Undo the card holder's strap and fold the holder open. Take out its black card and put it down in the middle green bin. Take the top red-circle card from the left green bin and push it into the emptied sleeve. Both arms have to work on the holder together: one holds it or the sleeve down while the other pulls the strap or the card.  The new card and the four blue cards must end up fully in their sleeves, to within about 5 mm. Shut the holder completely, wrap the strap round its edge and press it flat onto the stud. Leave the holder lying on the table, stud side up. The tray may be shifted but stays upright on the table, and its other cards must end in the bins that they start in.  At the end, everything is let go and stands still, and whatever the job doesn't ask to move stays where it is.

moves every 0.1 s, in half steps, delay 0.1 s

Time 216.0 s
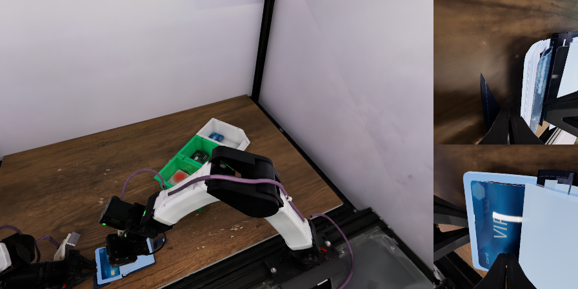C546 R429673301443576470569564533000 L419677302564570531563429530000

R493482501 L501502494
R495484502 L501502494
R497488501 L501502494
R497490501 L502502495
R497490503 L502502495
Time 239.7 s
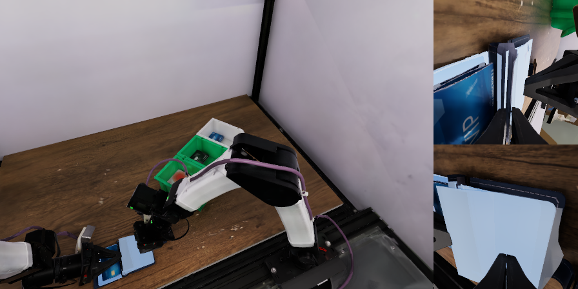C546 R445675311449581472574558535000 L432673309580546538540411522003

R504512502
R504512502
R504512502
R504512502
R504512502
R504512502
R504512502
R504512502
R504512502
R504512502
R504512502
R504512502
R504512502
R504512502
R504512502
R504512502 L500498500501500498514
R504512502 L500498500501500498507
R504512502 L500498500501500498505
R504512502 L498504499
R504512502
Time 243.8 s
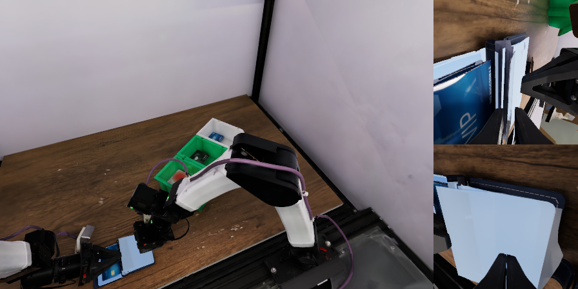C546 R445675311448581472573558535000 L432673309581545538540411522003

R504512502
R504512502
R504512502
R504512500
R504512502
R504512502
R504512502
R504512502
R504512502
R504512500
R504512500
R504512502
R504512502
R504512502
R504512502
R504512502
R504512500
R504512500 L500498500500500500514
R504512500 L500498500500500500507
R504512502 L500498500500500500505
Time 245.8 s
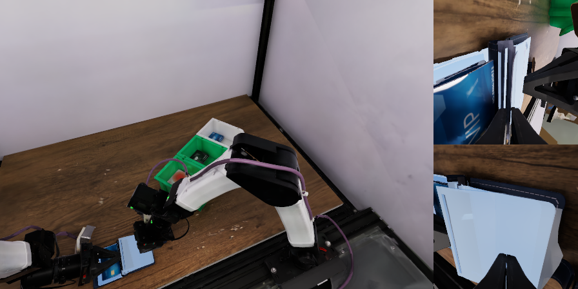C546 R445675311448581472573559535000 L432672309582543538538410520012

R505512502 L499504497
R504512502 L499502497
R504512500
R504512500
R504512500
R504512502
R504512502 L497502497
R504512502 L495500496
R504512500 L495500496
R504512500 L495500496
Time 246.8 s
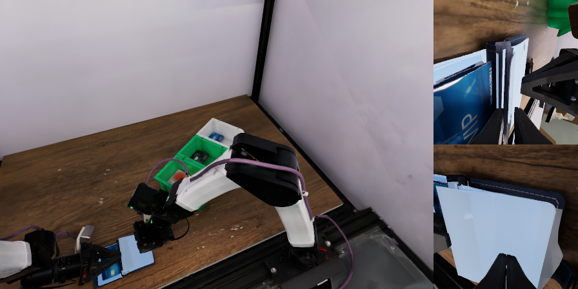C546 R445675311448581472573559535000 L432672309581544538539410521008

R504512500 L496500498
R504512502
R504512502
R504512502
R504512500
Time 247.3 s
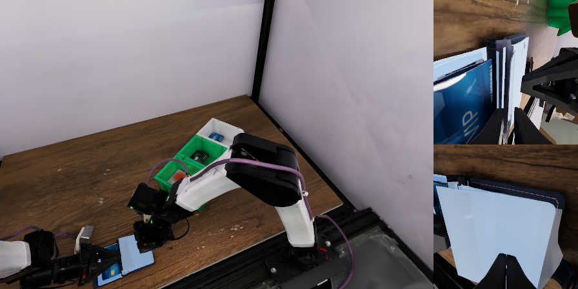C546 R445675311448581472573559535000 L432672309581544538539410521008

R504512500
R504512500
R505512502
R504512502
R504512502
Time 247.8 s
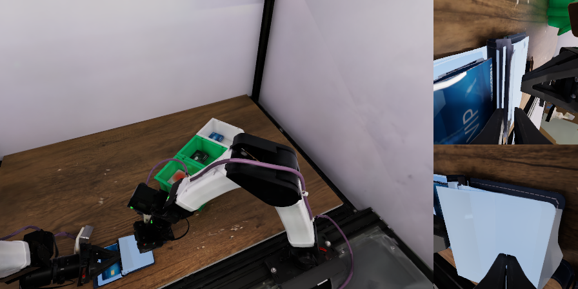C546 R445675311448581472573559535000 L432672308581544538539410521008

R504512500
R504512500 L497502501500500500493
R504512500 L497502501500500500493
R504512502
R505512502
R506512501
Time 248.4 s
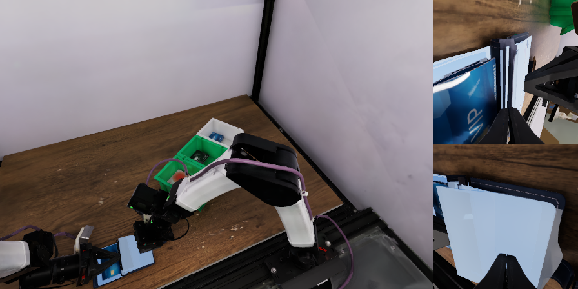C546 R445675311448581472573559535000 L431673308581546537541411520001

R506512501
R506512501
R506512501
R506512501
R506512501
R506512501
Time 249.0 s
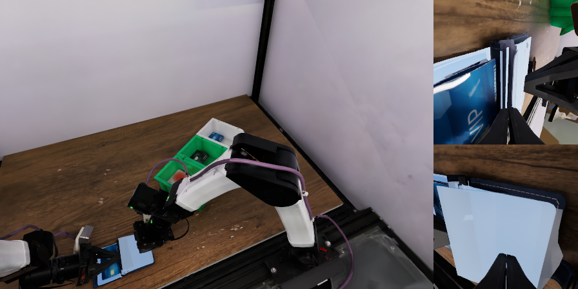C546 R445675311448581472573559535000 L431673308581545537541411520000

R506512501
R506512501
R506512501
R506512501
R506512501
R506512501
R506512501
R506512501
R506512501 L497496497
R506512501 L492496494
R506512501 L490494493
R506512501 L488494493
R509512500501500494500 L487494490
R512514499501500494500 L490494489
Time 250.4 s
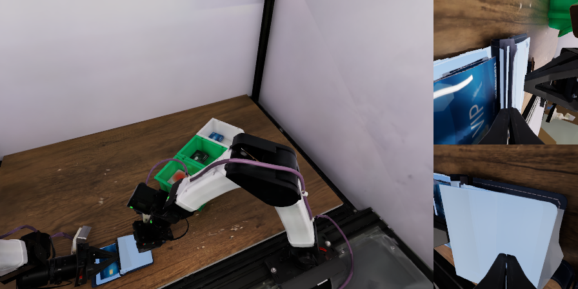C546 R444674311447580473572560535000 L429672308581544538539410520000

R512514499501500492500 L493494490
R514512497501500492500 L498496490
R515512500500500491500 L502496490
R515512500500502491500 L502496490
R515512500500502491500 L502496490
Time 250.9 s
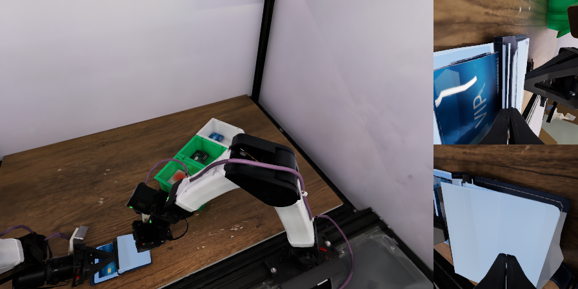C546 R444674312446580473572560535000 L428672308581544539540410520000

R514512497501500492500 L502498490
R513512499501500492500 L503498493
R513512499501502492500 L505498493
R514512502501502492500 L504498495
R513510501501502492500 L504498495
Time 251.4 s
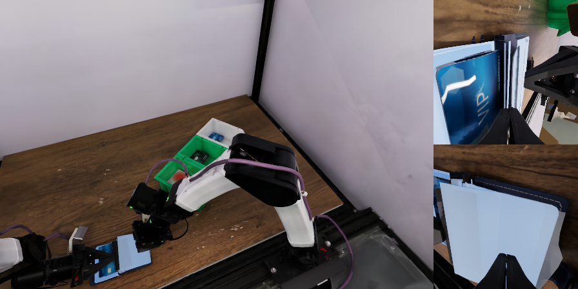C546 R444675312446580473572560535000 L428672308581544538540410519000

R514512502500502491500 L504498495
R514512502501502492500 L504498495
R514512502501502492500 L504500495
R513510499501500492500 L503500497
R513512501501502494500 L503500497
R513510501501502494500
R513512501501502492500
R513512501501502492500
R514516502501502492500
R514518502501502494500
R516522503501502494500
R516526503501502492500
R517526501501500492500 L497500497
R515526500501500494500 L493498495
R515526500501500492500 L492498492
R515526500501500492500 L491498492
R517526501501500492500 L492498494
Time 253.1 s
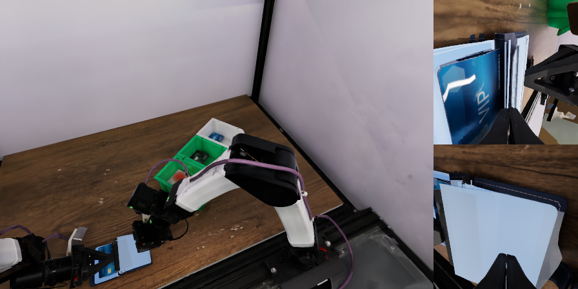C546 R444675311446580473572560535000 L427671307581544538540410520000

R517526501501502492500 L495498498
R517526501501502492500
R517526501501500492500
R517526501501502492500
R517526501501502492500
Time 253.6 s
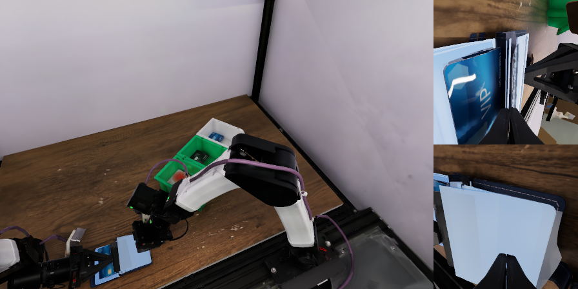C546 R444675311446580473572561535000 L427671306581545538540410521000

R517526501501500492500
R516526503501502492500
R517526501501502492500
R517526501501500492500
R517526501501500492500
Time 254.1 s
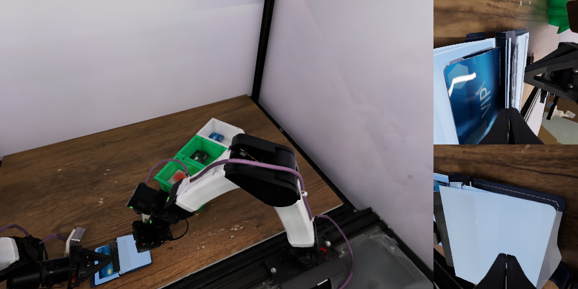C546 R444675311446580473571561535000 L427671306581545537540411521000

R517526501501502492500
R517526501501500492500
R517526501501500492500
R517526501501502492500
R517526501501500492500
R517526501501500492500 L499500502502500501514
R517526501501502492500 L499500502502500501508
R517524501501500492500 L499502502502500501507
R517524501501500492500 L497508503502500505500
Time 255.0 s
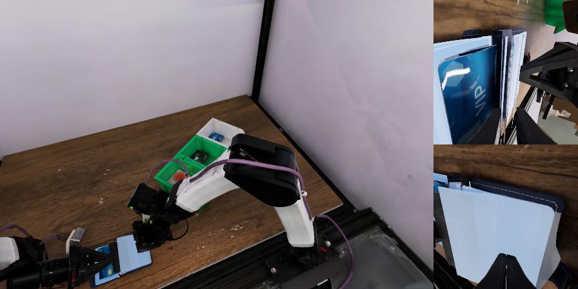C546 R444675311446580473571561535000 L427670306582543537537410522009

R517524501501500492500 L497506503504500506500
R517524501501500492500 L497506503504500506500
R517524501501500492500 L497506503504502506500
R517524501501500492500 L497506501504502506500
R517524501501500492500 L497506501502502505500
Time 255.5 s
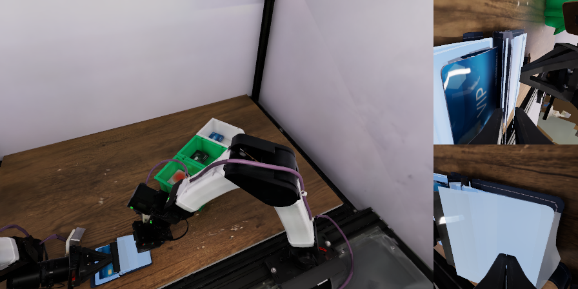C546 R444675311446580473571561535000 L427670306582543538538410521009

R517524501501500492500 L502506501
R517524501501500492500 L506508501
R517524501501500492500 L510508502
R517524501501500492500 L514508504
R517524501501500492500 L509504504
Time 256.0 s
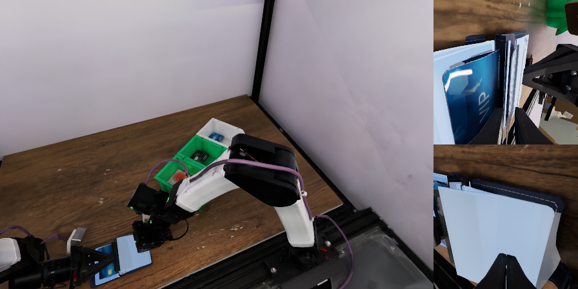C546 R444675311446579473571561535000 L428672307582544538538410521009

R517524501501500492500 L503502503
R517524501501500492500 L498498504
R517524501501500492500
R517524501501500492500
R517524501501500492500
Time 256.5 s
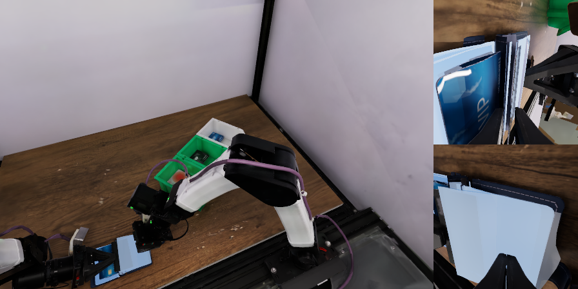C546 R444675311446579473571561535000 L429672307581544538538410521009

R517524501501500492500
R517524501501500492500
R517524501501500492500
R517524501501500492500
R517524501501500492500
R517524501501500492500
R517524501501500492500
R517524501501500492500 L501502498499500502492
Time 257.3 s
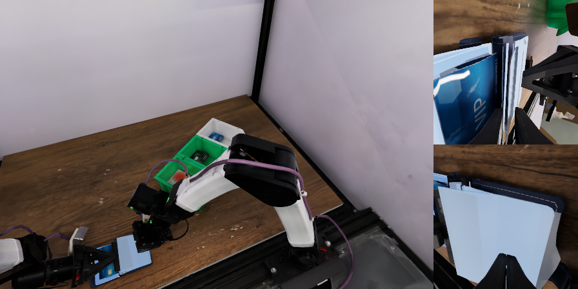C546 R444675311446579473571561535000 L428672307581544538539410520009

R517524501501500492500 L501502498500500500492
R517524501501500492500
R517524501501500492500
R517524501501500492500
R517524501501500492500
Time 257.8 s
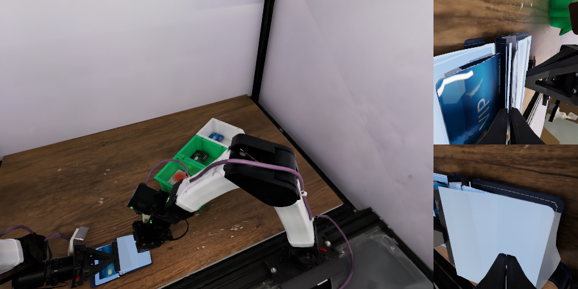C546 R444675311446579473571561535000 L428672307581545538541411520001

R517524501501500492500
R517524501501500492500
R517524501501500492500
R517524501501500492500
R517524501501500492500
R517524501501500492500
R517524501501500492500
R517524501501500492500
R517524501501500492500
R517524501501500492500
R517524501501500492500
R517524501501500492500
R517524501501500492500
R517524501501500492500
R517524501501500492500
R517524501501500492500
R517524501501500492500
R517524501501500492500
R517524501501500492500 L498500499
R517524501501500492500 L495502498
R517524501501500492500 L489500495
R517524501501500492500 L485498494
R517524501501500492500 L480496491
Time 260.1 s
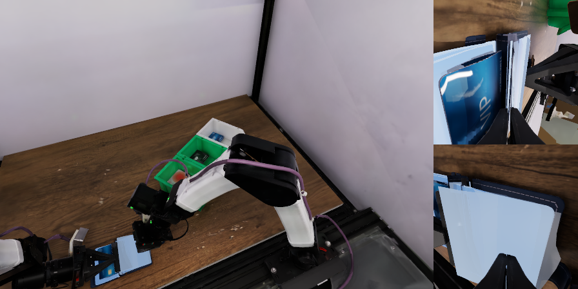C546 R444675311446579473571561535000 L428672307582543539538410520001

R517524501501500492500 L478496490
R517524501501500492500 L483500495498502505500
R517524501501500492500 L486502496497502507500
R518524499501500492500 L489504500496504509500
R517524501501500492500 L489506500496504509500
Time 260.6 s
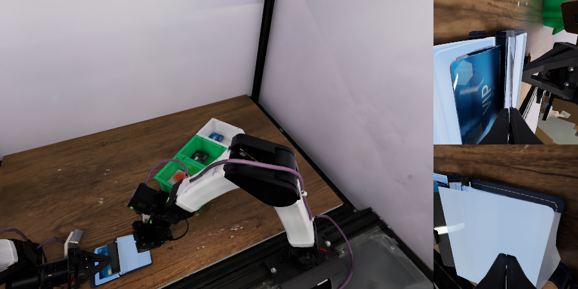C546 R444675311446579473571561535000 L427671306582541540536409519000

R517524501501500492500 L489506500496504509500
R517524501501500492500 L489506500496502509500
R517524501501500492500 L491508500497502507500
R517524501501500492500 L491508500497502507500
R517524501501500492500 L492508499497500507500
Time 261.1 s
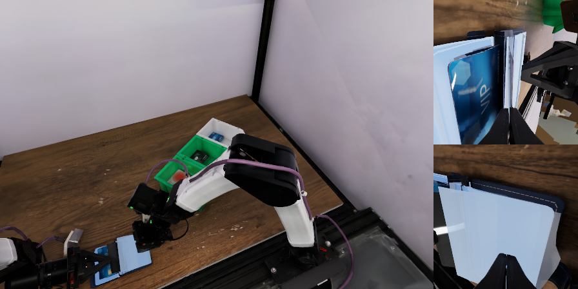C546 R444675311446579473571561535000 L426671306582542538537409519000

R518524499501500492500 L494508499498500505500
R518524499501500492500 L494508499
R517524501501500492500 L496508500
R517524501501500492500 L496508500
R517524501501500492500 L496508500
R518524499501500492500 L496508500
R517524501501500492500 L496508500
R517524501501500492500 L496508500
R517524501501500492500 L496508500
R517524501501500492500 L496508500
R518524499501500492500 L497506501
R518524499501500492500 L497506501
R517524501501500492500 L497504501
R517524501501500492500 L498504499
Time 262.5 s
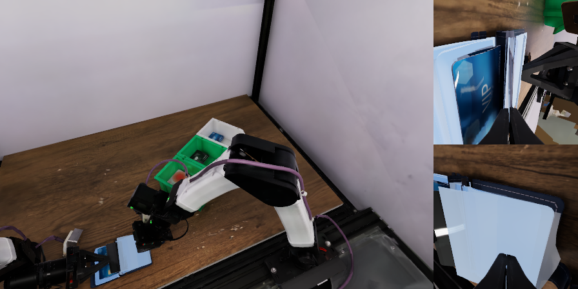C546 R444675311446579473571561535000 L426671306582542538537409520000

R517524501501500492500 L498504499
R517524501501500492500 L498504499
R518524499501500492500 L498504499
R518524499501500492500
R517524501501500492500
R517524501501500492500
R517524501500500491500
R518524499501500492500
R518524499501500492500 L501502498499502502514
R518524499501500492500 L501502498499502502509
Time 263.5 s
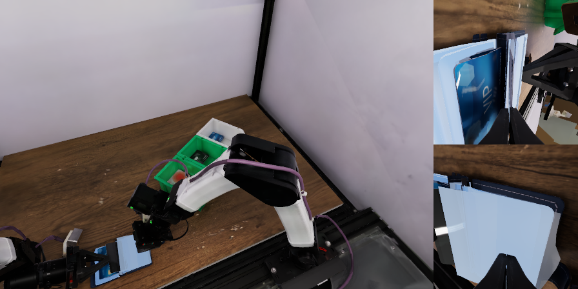C546 R444675311446579473571561535000 L425672306581544538539410520002

R517524501501500492500 L501500498499500502507
R517524501500502489500 L505488502503498493500
R518524499500502489500 L507484503504498491500
R518524499500500489500 L509484504506498492500
R519524502500502489500 L509484504504498491500
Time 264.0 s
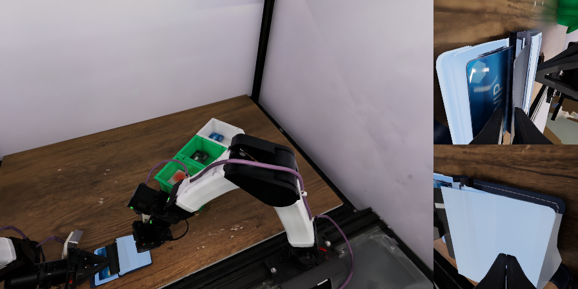C546 R443675311445579473571561535000 L425673305580548536543412522008

R519524502500502489500 L507484503504498491500
R520524500500502489500 L507486503506498492500
R518524499500500489500 L507488503503498493500
R518524499500500489500 L506490501
R517524501500502489500 L505494498
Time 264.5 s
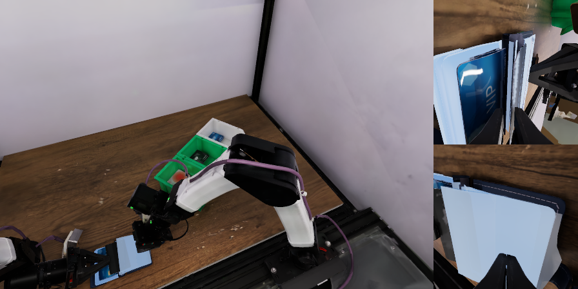C546 R443675311445579473571561535000 L425672306581545538540411521008

R518524499500502489500 L503498497
R518524499500500489500 L503500497
R519524502500502489500 L503500497
R519524502500502489500
R518524499500502489500
R518524499500500489500
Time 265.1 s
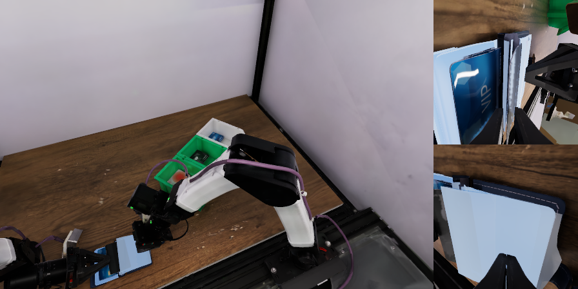C546 R443675311445579473571561535000 L425671306581544538539410521008

R518524499500502489500
R519524502500502489500
R519524502500502489500
R519524502500502489500 L502504501
R518524499500500489500 L504506502
R518524499500500489500 L509506504
R518524499500500489500 L510506507
R518524499500500489500 L510506511
R518524499500502489500 L508506517505500502500
R518524499500502489500 L504506515505500502500
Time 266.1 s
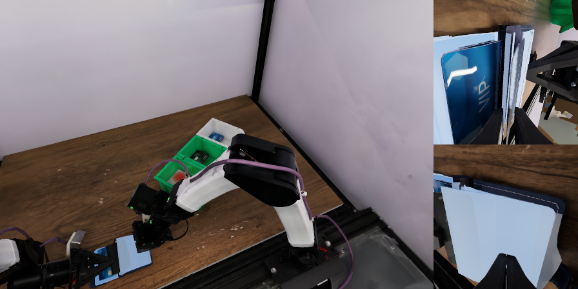C546 R443675311445579473571561535000 L428672305581545537538411523008

R520524500500502489500 L501504513507500503500
R519524502500502489500 L496502514507500503500
R519524502500502489500 L497500512507500503500
R519524502500502489500 L498500510505500502500
R518524499500500489500 L498500510505500502500
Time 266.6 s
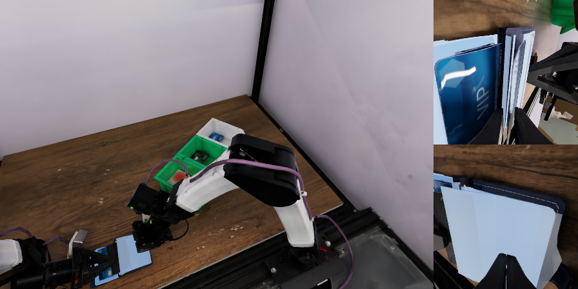C546 R443675311445579473571561535000 L428673306581545537539411523008

R518524499500500489500 L497502507
R518524499500502489500 L498500505
R518524499500502489500
R518524499500502489500
R519524502500502489500
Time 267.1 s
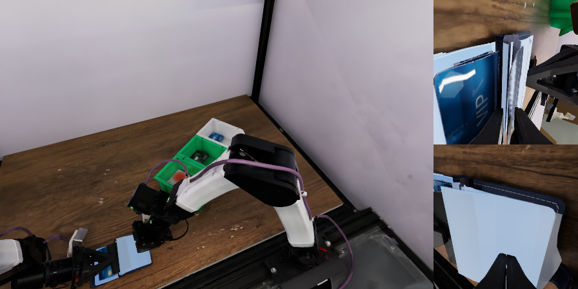C546 R443675311445579473571561535000 L428673307581544538539410521008

R519524502500502489500
R519524502500502489500
R520524500500500489500 L500500500500500500493
R518524499500500489500 L500500500500500500493
R518524499500500489500
R518524499500500489500
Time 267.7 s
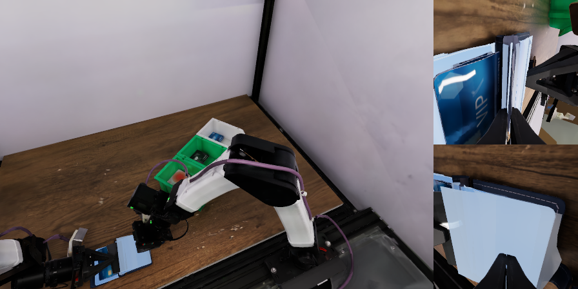C546 R443675311445579473571561535000 L428673307581544539539410521002

R518524499500502489500
R518524499500500489500
R518524499500502489500
R519524502500502489500
R519524502500502489500
R519524502500502489500
R518524499500500489500
R518524499500500489500
R518524499500500489500
R518524499500500489500
R518524499500500489500
R518524499500500489500
R518524499500500489500
R518524499500502489500
R518524499500500489500
R518524499500500489500 L492500494
R519524502500502489500 L484498491
R517524501500502489500 L471492485
R518524499500500489500 L463490480
R518524499500500489500 L458492477
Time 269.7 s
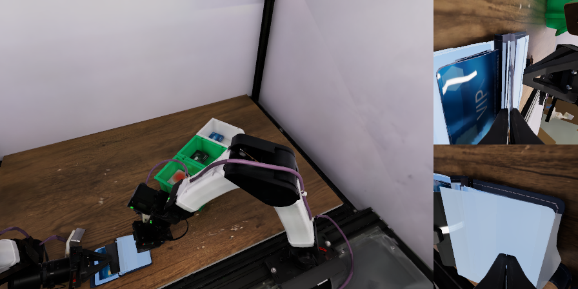C546 R443675311445579473571561535000 L425671306581543540538410520000

R518524499500500489500 L465494476497506501500
R518524499500500489500 L472496475497508501500
R518524499500500489500 L484498478497508501500
R518524499500500489500 L487486479492506509500
R518524499500500489500 L488474482487506520500
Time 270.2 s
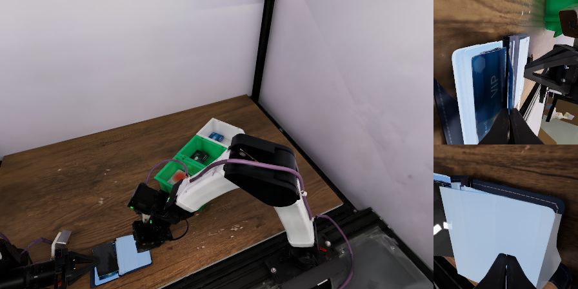C546 R443675311445579473571561535000 L420669304581544539539410521000

R518524499500500489500 L488474488489504521500
R518524499500500489500 L487480494491502516500
R518524499500500489500 L492496494489500504500
R518524499500500489500 L496506494487500499500
R518524499500500489500 L498506495490500498500
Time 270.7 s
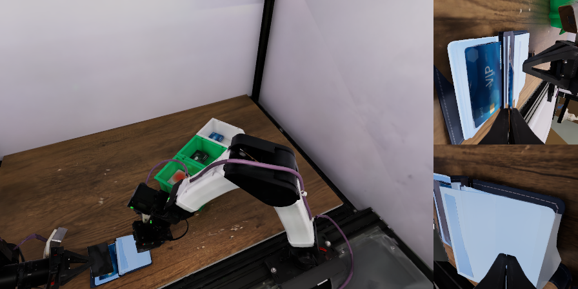C546 R443675311445579473571561535000 L418666303576552538548415521000

R518524499500500489500 L497504497492500499500
R518524499500500489500 L497504497494500499500
R518524499500500489500
R518524499500500489500
R518524499500500489500
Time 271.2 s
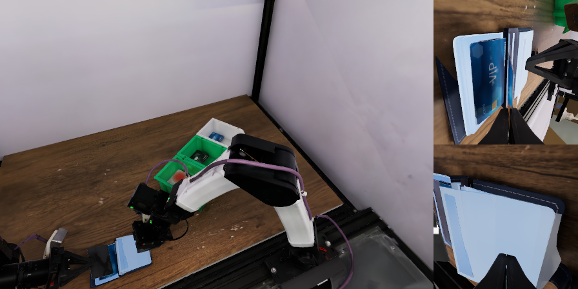C546 R443675311445579473571561535000 L418666302576554536548416524000

R518524499500500489500
R518524499500500489500
R518524499500500489500
R513488501500500489500 L500476511499484502500
R505452502502500490500 L498454519498470504500
R534442508511490490500 L499438528497458507500
R555434513519480495500 L503434534499454508500
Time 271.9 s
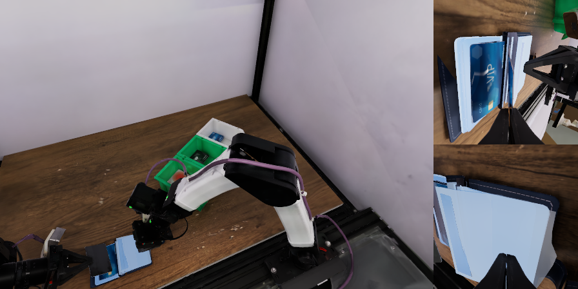C546 R445675312451583474575556535000 L417662304571557542548418530000

R555430513520476504500 L505452528497460501500
R556420516523470512500 L505460537493460497500
R547406518526464520500 L504460545491458496500
R537410516525466524500 L504464545494464499500
R528408516524464526500 L505460559497466503500
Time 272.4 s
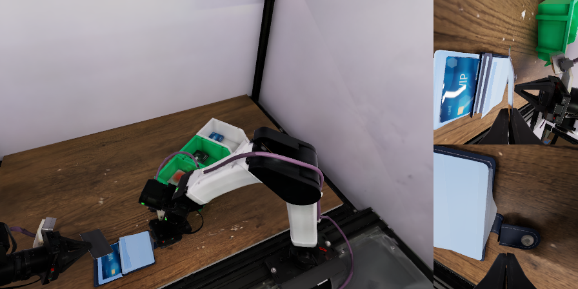C546 R464672315464591478574542552000 L419651310559560554543420542000

R521408516522464529500 L504462571497468503500
R526410516525464528500 L506460586496470505500
R510418511518472528500 L495460576502474505500
R508418512520472529500 L493454586508472508500
R510420513520470529500 L500460590506472507500
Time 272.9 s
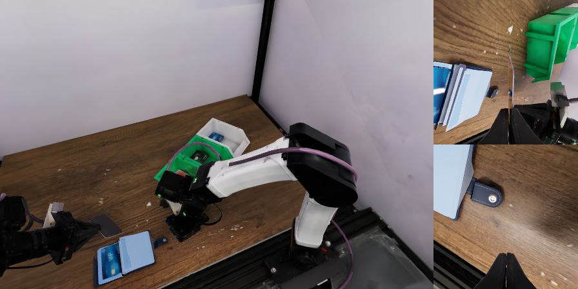C546 R474666317467593483564536568000 L422646319552564556537424553000

R525420518523466527500 L513456600505472509500
R510422513518472528500 L507458584509476508500
R511422514518470528500 L509460585512476507500
R518424514521468527500 L517464586513478506500
R529426515522466525500 L529464593513480506500
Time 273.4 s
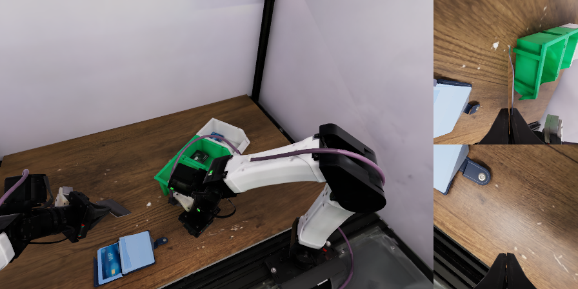C546 R484662320469594487553529580000 L428643330544569557534428560000

R534420517526464526500 L544462598517484505500
R534420517526464526500 L547464597521484503500
R537426516526464525500 L549466593523484501500
R537430516526462525500 L553468593523486501500
R537432516526462525500 L558466593524486500500
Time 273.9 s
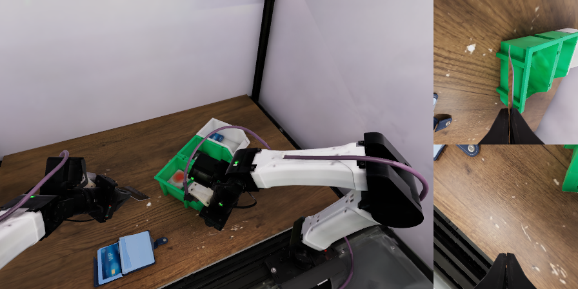C546 R496655324469595493538519591000 L439644341541570558534429562000

R538432517527462523500 L563464595524488500500
R519440511521470522500 L544462578525488498500
R520442509521468522500 L545464576525488498500
R524444510522468520500 L550464576523488497500
R535440515525466522500 L564462587525490498500
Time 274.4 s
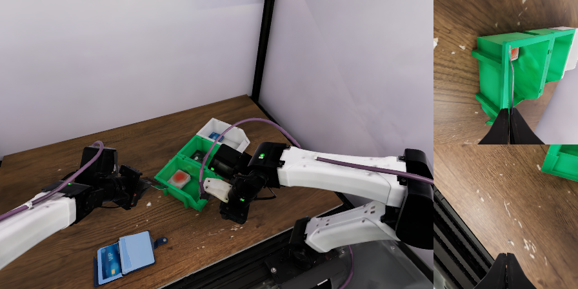C546 R507650326470595498523510597000 L450645351538570561532428562000

R519442511523470523500 L555462574523492497500
R500452504516476522500 L552464571523492497500
R483462499510482522500 L551464573523490497500
R473466501507488523500 L566462583524490495500
R471464502507492525500 L556466571522492494500
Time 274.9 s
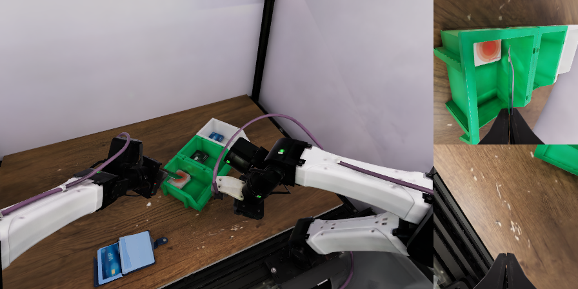C546 R513647327470595501513503599000 L462646361538568562532427560000

R470464504507494525500 L557466569522492494500
R470466504507494525500 L556464571522492494500
R472470505505496519500 L569462582524492495500
R476478505503498514500 L556464566522492494500
R483484504502500510500 L557470564518492495500
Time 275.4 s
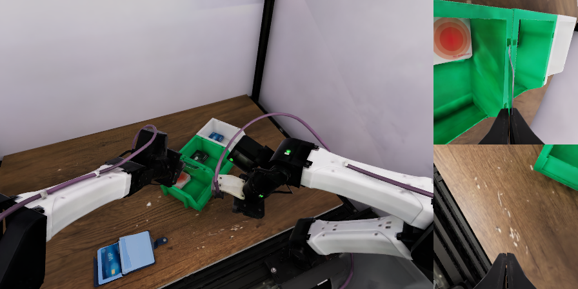C546 R511644327462593502510502600000 L475647371538567564532426559000

R488488503502500505500 L556470566517492496500
R494492504 L563468576517492496500
R497496501 L552490566499492506500
L538512554481494514500
R503504499 L521526546472494518500
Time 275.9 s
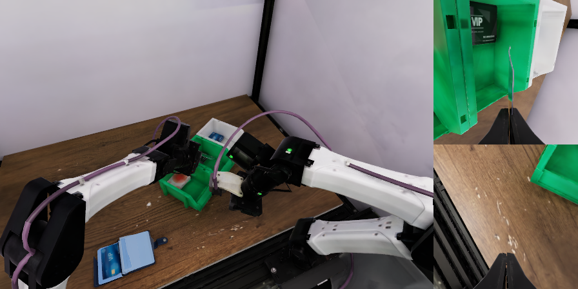C546 R509643328459591503509501600000 L486646382536567564531426560000

R503504499 L509544534470494519500
R504504502 L500564515471494520500
R503504499 L495566507477496518500
R502504501 L494556504483496514500
R503504499 L493526506494496508500
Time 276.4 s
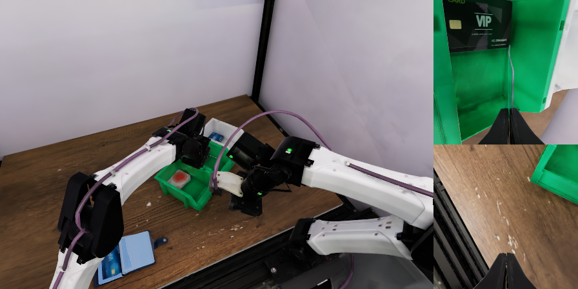C546 R509643328459591503509501600000 L488657386528582550537442573000

R504502502 L497510512500496504500
R504502502 L499502517503496503500
L503502523505496502500
L503506523505496504500
L501512518503496503500
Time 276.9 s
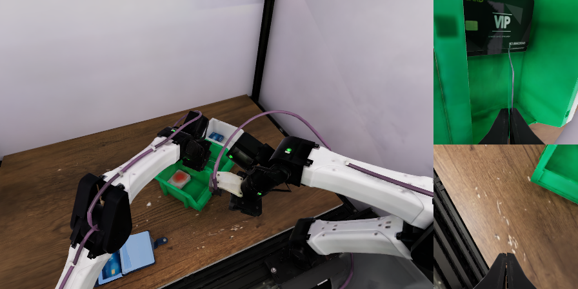C546 R509643328460591503509501600000 L488661386526584547539447575000

L501508518503496503500
L503506519
L501498518505498502500
L501494518508498501500
L500492515508498501500
